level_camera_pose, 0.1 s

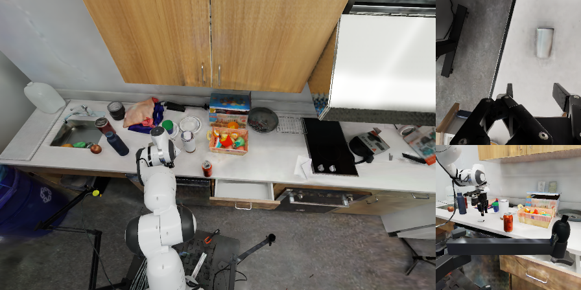R -282 1063 532, 0 100 2, -19 -2 98, 60. Camera 1340, 1 85 53, 100 -1 0
R430766383500600502481498598060

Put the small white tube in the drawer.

R419770388499600500481500598060
